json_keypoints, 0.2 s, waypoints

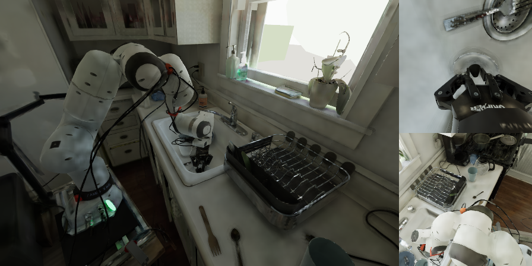R 467 -115 -142, -29 -13 -95, 90 -38 -22, 33. Camera -3 -599 553, 58 60 -54, 72 -70 0
{"arm": {"points": [501.3, -99.1, -28.3, 443.2, -104.9, -136.4, 490.4, -125.1, -147.8]}}

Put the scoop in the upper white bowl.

{"arm": {"points": [501.3, -99.4, -25.3, 436.5, -102.2, -131.8, 497.2, -128.2, -146.6]}}
